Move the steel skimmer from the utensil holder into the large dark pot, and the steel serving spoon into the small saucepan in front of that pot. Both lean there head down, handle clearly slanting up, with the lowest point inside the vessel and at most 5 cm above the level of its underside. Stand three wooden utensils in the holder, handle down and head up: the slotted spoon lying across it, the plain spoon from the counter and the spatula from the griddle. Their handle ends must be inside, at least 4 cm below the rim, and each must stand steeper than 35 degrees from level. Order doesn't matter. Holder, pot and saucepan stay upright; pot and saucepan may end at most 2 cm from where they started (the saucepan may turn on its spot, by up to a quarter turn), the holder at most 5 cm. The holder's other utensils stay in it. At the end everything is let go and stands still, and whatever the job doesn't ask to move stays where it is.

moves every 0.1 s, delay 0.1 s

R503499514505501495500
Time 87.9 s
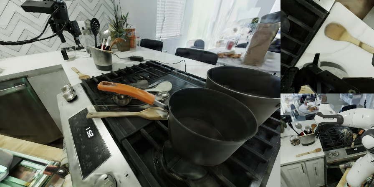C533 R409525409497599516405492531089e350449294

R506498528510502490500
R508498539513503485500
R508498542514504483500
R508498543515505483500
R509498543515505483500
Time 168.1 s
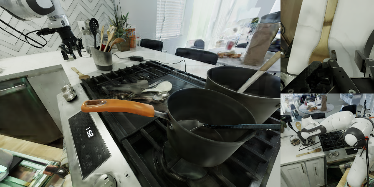C533 R396549435509599510558486581038e354451319

R491507494500510511500
R492507494500509510500
R494504495500506508500
R495503496499504506500
R496501496499502505500
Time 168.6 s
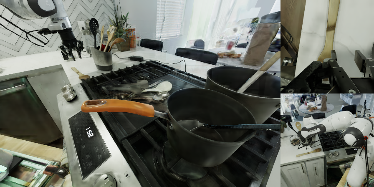C533 R395550434503599510565491575038e354451319

R496500497500502504500
R496500497500501504500
R496500498500501504500
R497500497500501503500
R498499498
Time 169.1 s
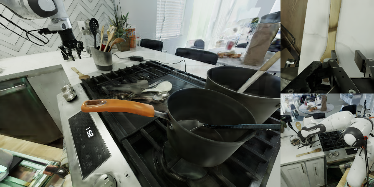C533 R395551434500600509567493574038e354451319

R498499499
R498499500
hold
hold
hold
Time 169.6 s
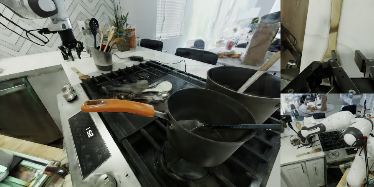C533 R394551434499600509567493574038e354451319

hold
hold
R498511499500502502500
R495522499500504505500
R493534499500506506500
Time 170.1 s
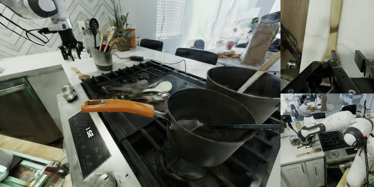C533 R393552433497600510568495573038e354451320

R493542500500507506500
R495546503501507505500
R496547504501507504500
R498543505502505502500
R499538505502503500500
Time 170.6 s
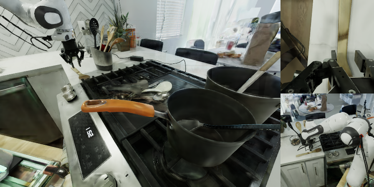C533 R390565433490599508573502569038e356453325

R500531505
R500526505
R500520505
R500516504
R501512503
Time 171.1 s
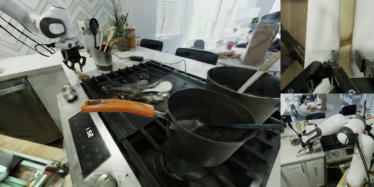C533 R390573434489599508573502568038e357454329

R501509503
R501507502
R501506502
R501506502
R501506502
R500506501
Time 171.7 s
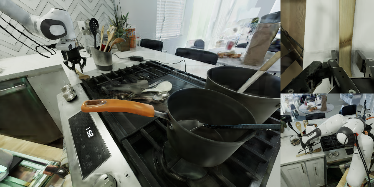C533 R390574434490599509574501568038e357454329

R499505501
R499503501500500500463
R499501501500500500463
R499499500500500500465
R499500499499500500475
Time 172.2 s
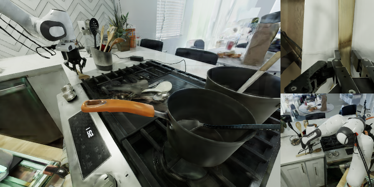C533 R390575435491599511574500568022e357454329

R500500499499500500479
R500500499499500500479
R500500499499500500479
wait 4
R500486499
R500472499
R502458498499498498490
R505446497500497496490
R508441494500495494490
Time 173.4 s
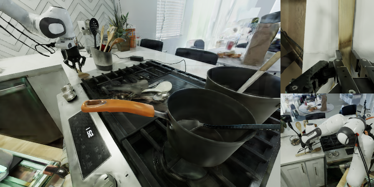C533 R390569435491599510572499569022e356453327

R510441492499494492490
R511443490499493492490
R512445491498493491490
R512446491498492491490
R512446492498492491490
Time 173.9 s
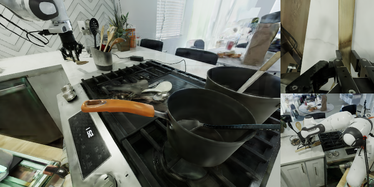C533 R393550434499599510566493575022e354451319

R511446492499491491490
R511446492499491491490
R512447492499491491490
R512448492498491491490
R514450494498490490490
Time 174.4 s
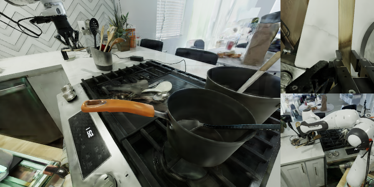C533 R397532433508599511556487582022e352450314

R514451496498490490490
R515454499498489489490
R516456500498489489490
R517458502498488488490
R518460503498488487490
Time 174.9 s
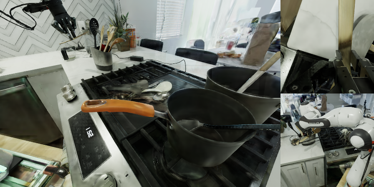C533 R401518434519597512542481589022e351449311

R519462505498487486490
R519464506498486486490
R520467509498486486490
R521468511498485485490
R516476509499489489490
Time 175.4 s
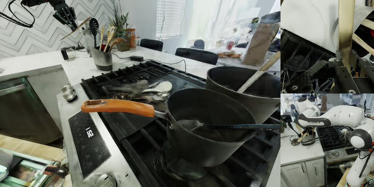C533 R407507437532594515523477595022e351449311

R511484508500494493490
R507490506500497496490
R506492505501498497490
R506493505501498497490
R506493505501499497490
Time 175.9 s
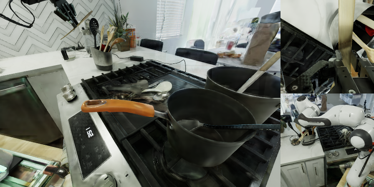C533 R409504438535592517517476596022e351449311

R505494504
R503496503
R502498502
hold
hold
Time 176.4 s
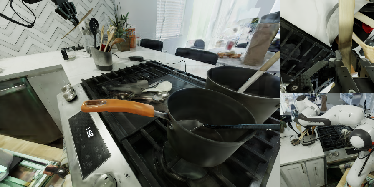C533 R410503439537591517516475596022e351450312

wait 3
R507494507500494495490
R513488515499488490490
R518484521499484486490
R520482524498482484490
R521483526498481483490
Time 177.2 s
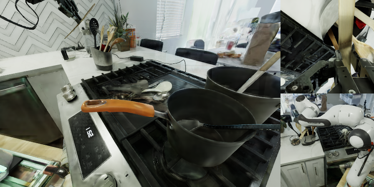C533 R415498444546586523500475597022e351450313

R521483526498481483490
R522485526498481483490
R524487525498481483490
R525490524497480483490
R526493524497480483490
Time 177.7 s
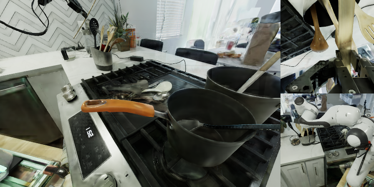C533 R422492455557575535470479593022e353450316

R525497523497480483490
R524500523498481483490
R523504522498481483490
R522506521498481483490
R520510518498482485490
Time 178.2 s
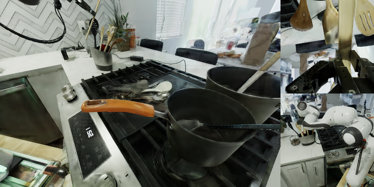C533 R431491465562561548445491583022e355452321

R518513516498483486490
R513520510498486489490
R508525506498488491490
R502532500499492494490
R497536495500495496490
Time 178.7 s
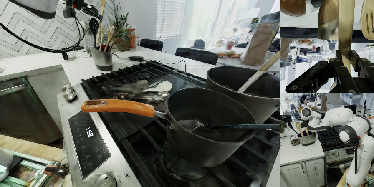C533 R436498471562553558430503572022e359453325

R494541491
R491543488
R491544486
R491544485502500503490
R492539486502500503490
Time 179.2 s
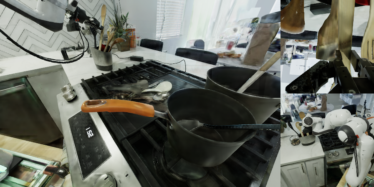C533 R434514469562551559429506570022e360454327

R492534487502501503490
R493526489502501503490
R494520491502501503490
R495515492502500503490
R495511493501500503490
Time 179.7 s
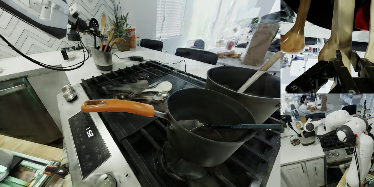C533 R433523467562551559429506570022e361454328

R496508493
R496505494
R497503494
R497503494
R497503494502501502514
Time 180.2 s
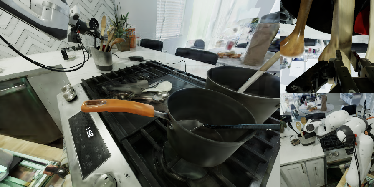C533 R433525467562552559429506570022e361454328

R497503494502501502509
R497502494501500502509
R498500495
R498498496
R498498496
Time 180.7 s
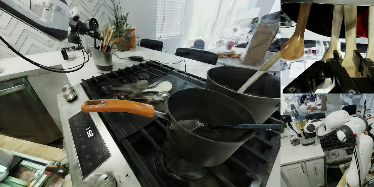C533 R432526466561552560428503570031e361454328

R498498497
R499498498
hold
hold
hold
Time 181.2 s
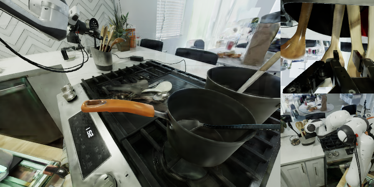C533 R432525465561552560428503570031e360454326

R492492493
R484483486
R478472480500500499507
R476464476499500498507
R478457475498501498521
